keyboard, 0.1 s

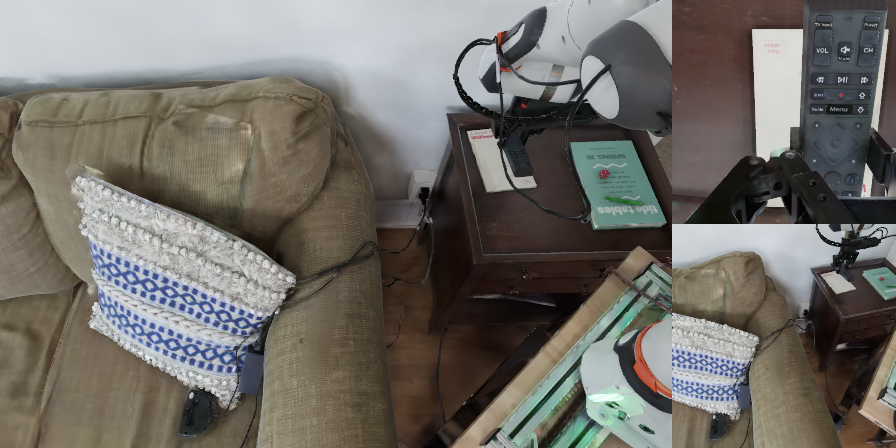R 416 885 689, 1 100 -9, -99 -1 -14, 47. Camera 965, 0 88 47, 100 0 0

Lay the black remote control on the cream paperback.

> d1 f5 x40
